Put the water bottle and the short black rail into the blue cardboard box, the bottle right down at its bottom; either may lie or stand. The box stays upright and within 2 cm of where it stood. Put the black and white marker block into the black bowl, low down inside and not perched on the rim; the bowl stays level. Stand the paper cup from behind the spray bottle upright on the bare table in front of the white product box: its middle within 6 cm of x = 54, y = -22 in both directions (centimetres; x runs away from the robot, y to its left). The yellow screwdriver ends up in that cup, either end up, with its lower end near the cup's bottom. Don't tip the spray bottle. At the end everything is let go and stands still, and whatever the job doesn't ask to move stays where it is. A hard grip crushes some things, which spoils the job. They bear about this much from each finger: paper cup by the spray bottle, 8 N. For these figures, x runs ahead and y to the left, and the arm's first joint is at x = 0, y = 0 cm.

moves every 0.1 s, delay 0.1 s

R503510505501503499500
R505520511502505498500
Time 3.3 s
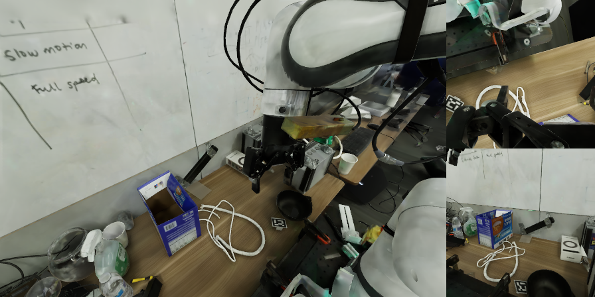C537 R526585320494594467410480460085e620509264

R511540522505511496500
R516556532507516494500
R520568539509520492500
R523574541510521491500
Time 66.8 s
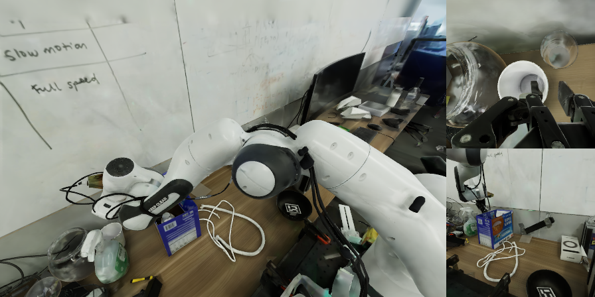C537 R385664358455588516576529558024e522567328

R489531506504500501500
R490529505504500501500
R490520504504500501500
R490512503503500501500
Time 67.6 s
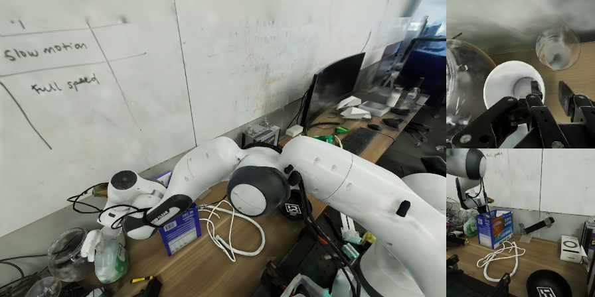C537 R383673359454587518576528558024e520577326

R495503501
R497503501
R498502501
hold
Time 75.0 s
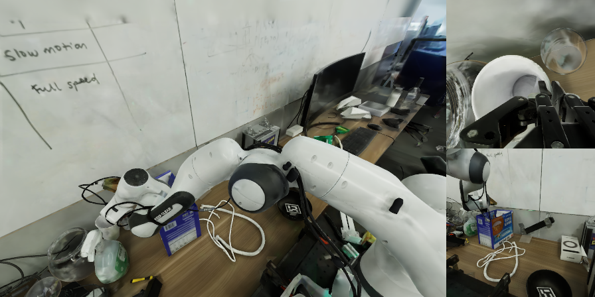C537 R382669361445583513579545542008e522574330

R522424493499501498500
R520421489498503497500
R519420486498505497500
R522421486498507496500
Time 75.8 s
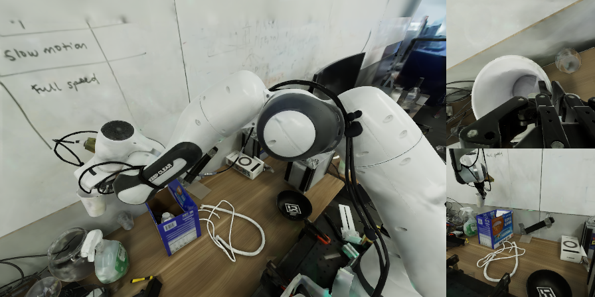C537 R391623361447582521584547528008e534536326

R594482517499531495500
R601493518499533496500
R601497516499533497500
R598497514499533499500
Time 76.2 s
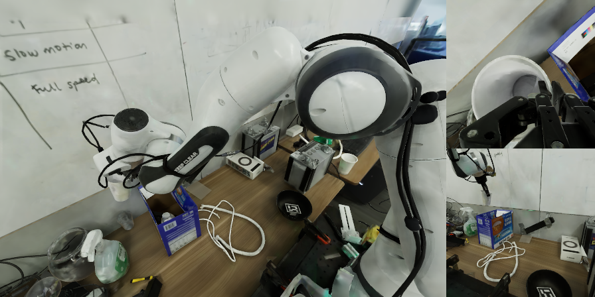C537 R418620371460585536590543498008e546520319

R595495513499533500500
R592497514500532500500
R590498515500532499500
R587501517500532498500
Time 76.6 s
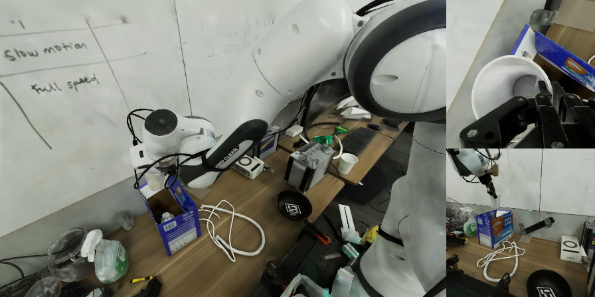C537 R450621380477585547583542463008e558509313

R584504519500532498500
R579508522501531499500
R576511524501531499500
R572516527501530499500
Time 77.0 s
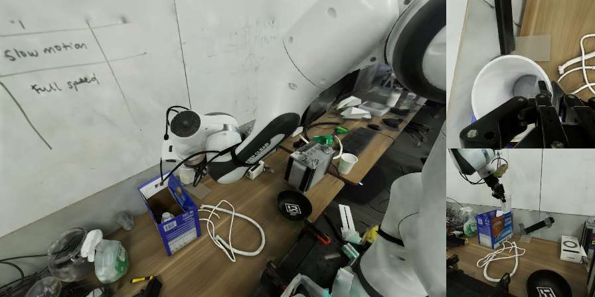C537 R474626387494586551568541440008e565506311

R570519530501529498500
R567521533502529498500
R566523534502529498500
R564524536502529498500
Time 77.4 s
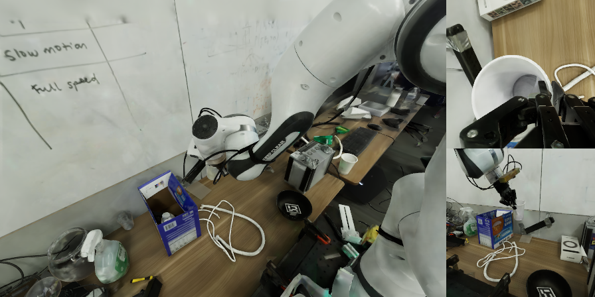C537 R499634396511586550545540420008e568505313

R562527538502528498500
R561529540502528498500
R561531541502528498500
R558536541501527497500
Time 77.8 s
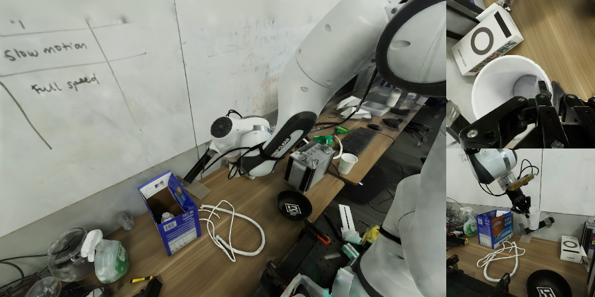C537 R525644407528586543515540410008e567507319

R555540540500526497500
R542545538499521498500
R530548537499517498500
R517553534499512499500
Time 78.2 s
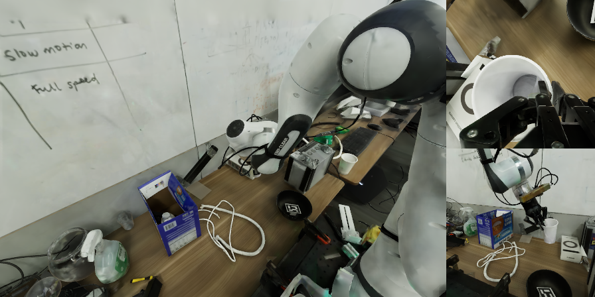C537 R543654413539586534496538408008e564512326

R510556532498508499500
R502560529498504500500
R499561528498502500500
R494554526
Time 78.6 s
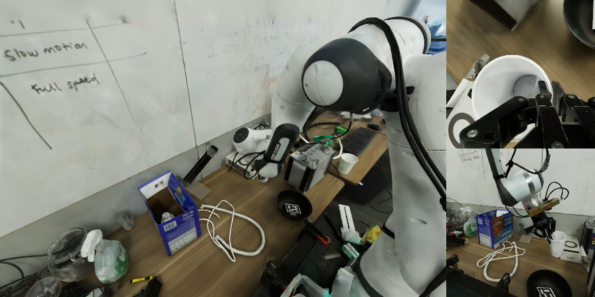C537 R551672418541587527488535407008e557522337

R491546524498499500500
R487531521
R484518519
R482509516
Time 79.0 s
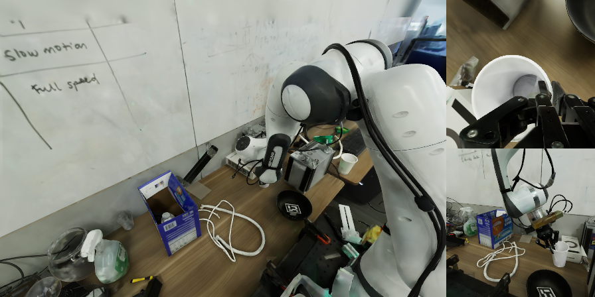C537 R553680420542587526487534407008e554528342

R482505514
R482504512
R483505511
R486505510
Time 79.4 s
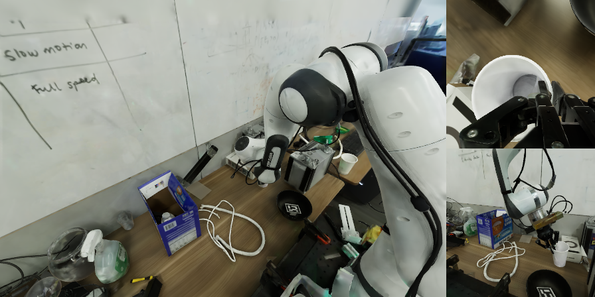C537 R549680422541587527487534407007e553530343

R492504508
R497503505
R501501502
R502499500
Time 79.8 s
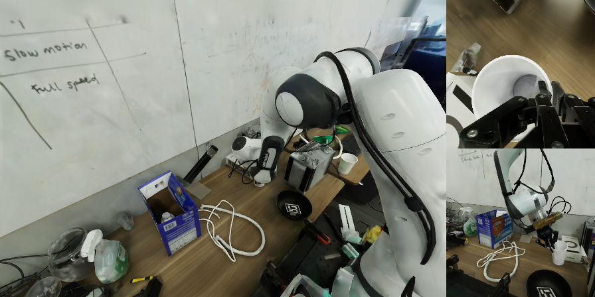C537 R548682424540587527489534407007e552531344

R502497499
R501497498
R501497498
R500497498
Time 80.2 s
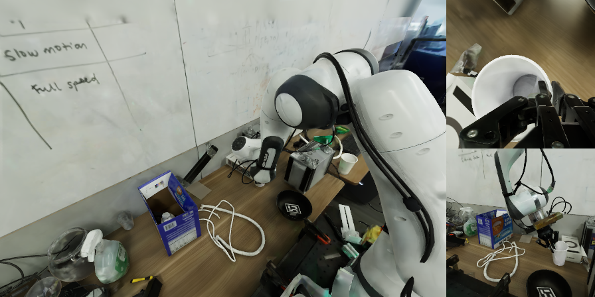C537 R548682424541587527489534407007e552532344

R500497498
R500497498
R500497498
R500497498
R500497498
R501498498
R501499497
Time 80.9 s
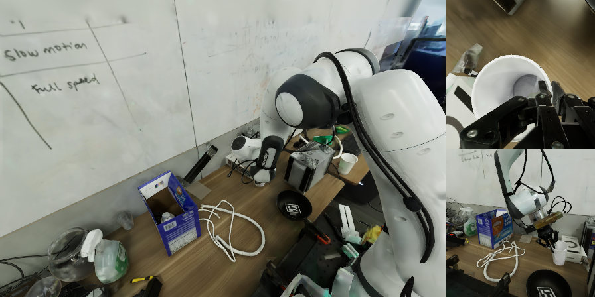C537 R548681424541587527489534407007e552531344

R501500497
R501500497
hold
hold
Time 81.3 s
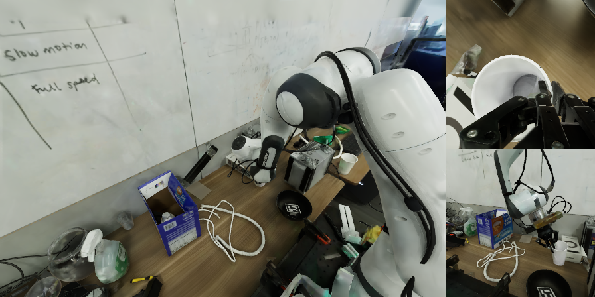C537 R548681423541587526489534407007e552531343

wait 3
R499504501499500500500
R500508500498500500500
R500512500497500501500
R501515501496500501500
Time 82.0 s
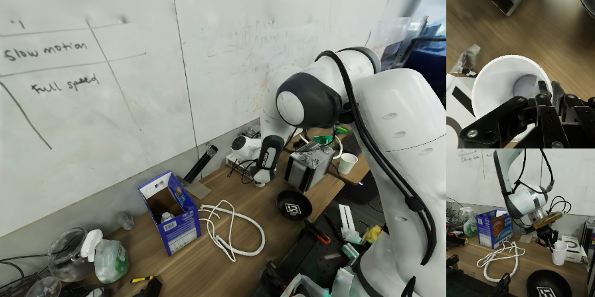C537 R548681422541588526488533406007e552531344

R502518502495500500500
R502520503495500500500
R501517506496500500500
R500514508
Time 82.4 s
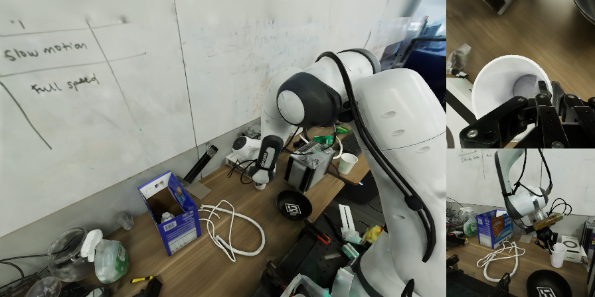C537 R548684421540589521488528405007e553532345

R500510509
R499509509
R499508508500500499519
R499508507500500499519
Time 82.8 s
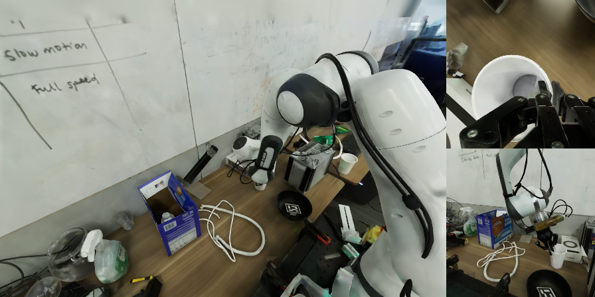C537 R548685422540589521488528405009e553533346

R500506505500500500516
R500504503500500500507
hold
hold
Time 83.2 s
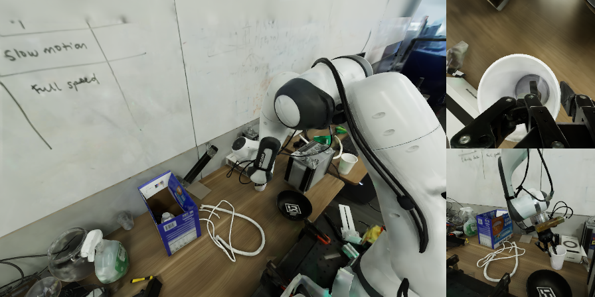C537 R548687423541589521488528405026e553535347

R500498499
R500498499
R500498498
R500498498
R500498498
R500498498
R500498498
R500498498
R500498498
R500498498
R500498498
R500499498
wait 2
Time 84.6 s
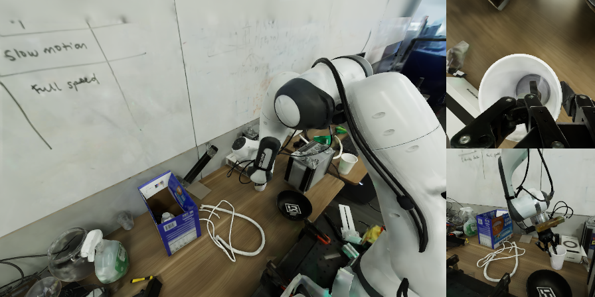C537 R548687423541589521488528405026e553535347

hold
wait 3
R499488497
R499475494
R493460485500499501500
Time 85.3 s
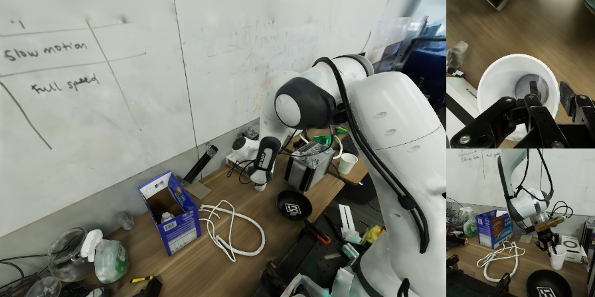C537 R547685422540589521488528405026e554532346

R488448477499499501500
R471447462497497504500
R455451450495496507500
R445456441494495508500
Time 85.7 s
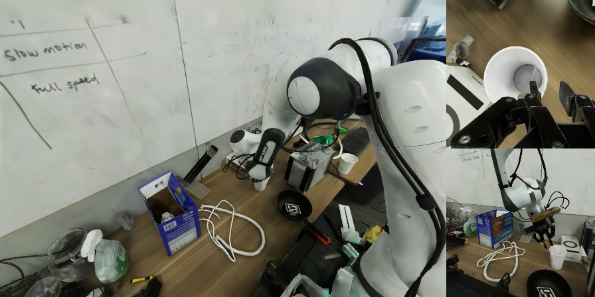C537 R539672415535591521489526404026e557523339

R442460438494495509500
R441463439494495509500
R442464441494495509500
R443465444494495509500
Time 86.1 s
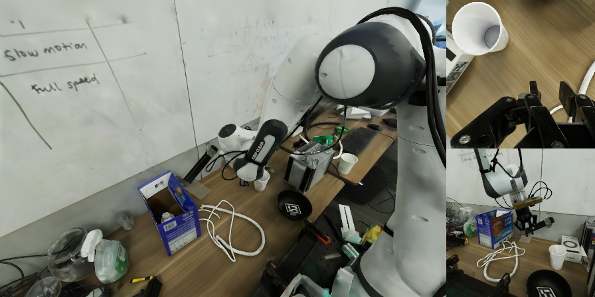C537 R518662396523596517493520402026e561514328

R442465445494495509500
R441467446494495508500
R439470446494495508500
R437473447495496508500
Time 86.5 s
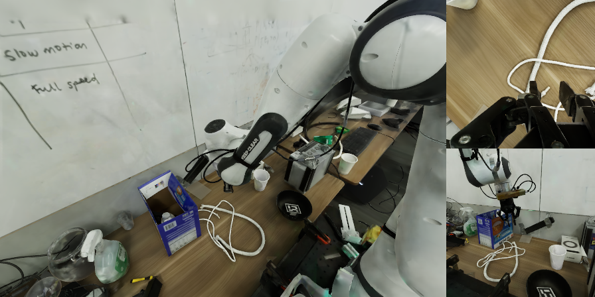C537 R498652379511599513497513401026e563509320

R435477448495496507500
R433480450495496507500
R430483451495497506500
R427486453496497506500
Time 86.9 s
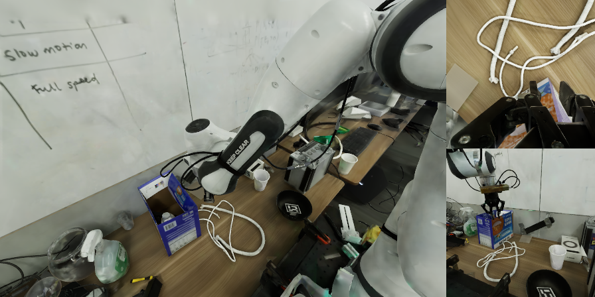C537 R479645361501600509502509400026e563508315

R424490453496498505500
R421496453496500505500
R418501453495500504500
R416506454495501503500
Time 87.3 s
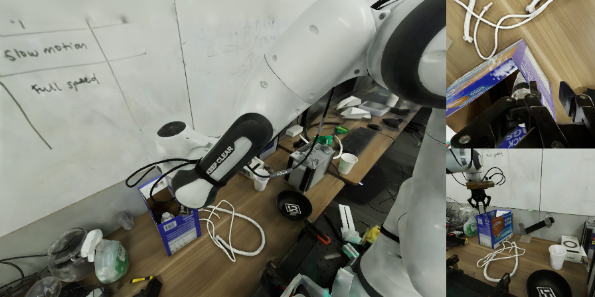C537 R458640344494600506506506400026e557510313

R414509455495501503500
R413510456496501503500
R412511456496501503500
R413515456497501502500
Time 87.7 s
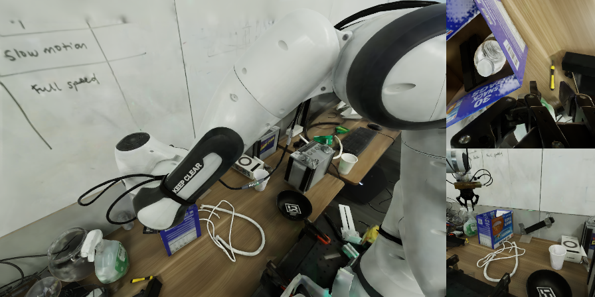C537 R436639328488599502509503400026e547516312

R413518457497501502500
R422534465498501502500
R431550473
R450567487499502500500
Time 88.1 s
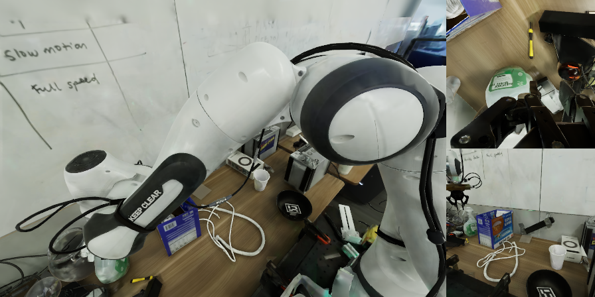C537 R414645311485599498511499401026e533530311

R464579497
R476584506501503500500
R481584510502503501500
R485582510502503501500
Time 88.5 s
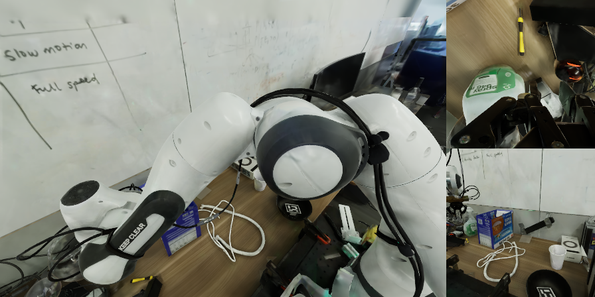C537 R411667309486599496511497401026e523544311

R486579508503503501500
R486569508503502501500
R487560507503502501500
R487550507503502501500
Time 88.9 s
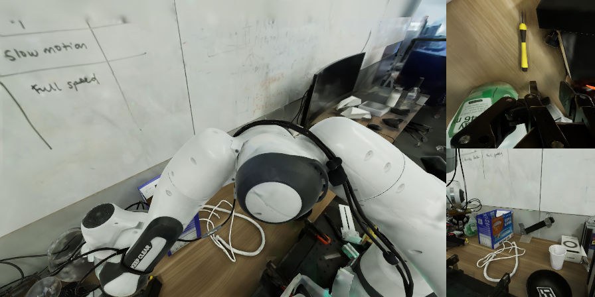C537 R410686309486599496511497401026e518556311

R488543508503502501500
R489530508503502501500
R490521508503502501500
R491514508503502501500
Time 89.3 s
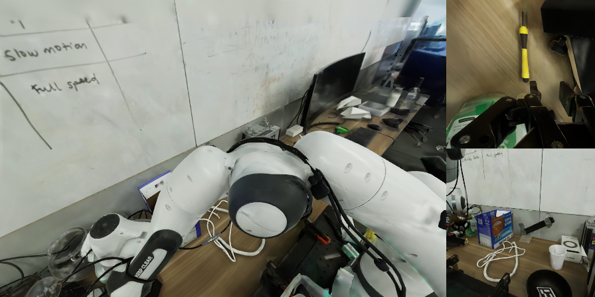C537 R409692309486599496510497401026e516562311

R492510508503502501500
R493510508503502501500
R495510507503502501500
R496510506
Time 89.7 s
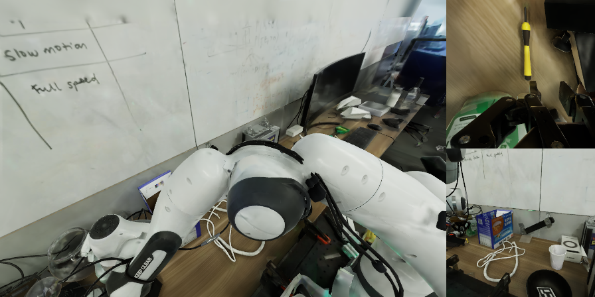C537 R408693311485599498509499400026e516564310

R497508503
R498505502
R498501501
hold
